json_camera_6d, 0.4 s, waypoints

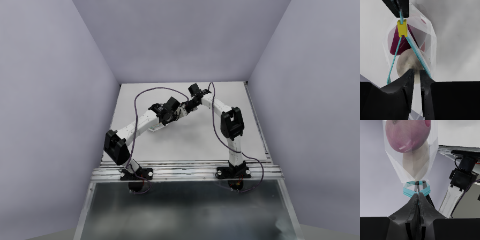R -26 -43 928, -75 45 49, 48 88 -8, 3. L -96 -2 904, 6 5 100, 41 91 -7, 9. Camera 951, -2 -50 -87
{"right": {"position": [-0.026, -0.043, 0.928], "rotation": [0.459, -0.175, 0.871, 0.476, 0.876, -0.076], "gripper": 0.003}, "left": {"position": [-0.096, -0.002, 0.904], "rotation": [0.912, -0.408, -0.036, 0.405, 0.912, -0.065], "gripper": 0.009}}

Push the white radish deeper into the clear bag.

{"right": {"position": [-0.024, -0.040, 0.926], "rotation": [0.457, -0.159, 0.875, 0.486, 0.869, -0.096], "gripper": 0.000}, "left": {"position": [-0.093, -0.013, 0.912], "rotation": [0.907, -0.419, -0.037, 0.419, 0.908, -0.029], "gripper": 0.009}}
